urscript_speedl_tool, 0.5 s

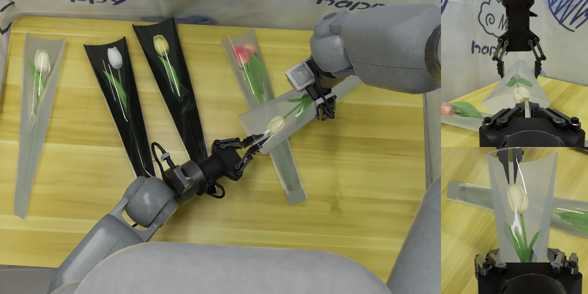R 187 1030 349, 0 100 0, -54 0 84, 78. L 96 1022 271, 81 23 54, 56 0 -83, 9. Camera 1122, 0 97 24, 100 0 0

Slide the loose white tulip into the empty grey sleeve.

speedl(in_tool([0.000, 0.000, 0.000, 0.00, 0.00, 0.00]), a=5) # right
rq_move(41) # right
speedl(in_tool([-0.021, -0.023, -0.141, 0.00, -0.03, 0.00]), a=5) # left
rq_move(232) # left
